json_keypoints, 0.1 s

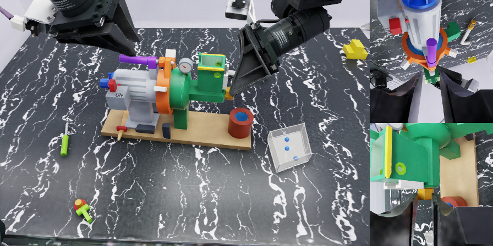R 314 -71 131, -27 86 -44, 77 -8 -64, 22. L 309 122 222, 22 -27 -94, 96 -9 25, 27. Camera -104 -8 483, 67 5 -74, 6 -100 -2
{"right": {"points": [346.4, -173.6, 182.8, 297.7, -68.9, 143.9, 329.9, -72.3, 117.1]}, "left": {"points": [282.9, 154.0, 334.9, 332.1, 120.0, 228.1, 286.3, 124.1, 216.3]}}

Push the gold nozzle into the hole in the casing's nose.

{"right": {"points": [346.0, -175.1, 180.2, 305.3, -69.9, 137.9, 320.3, -71.4, 124.6]}, "left": {"points": [283.0, 153.9, 334.7, 332.3, 119.8, 228.1, 286.1, 124.0, 216.1]}}
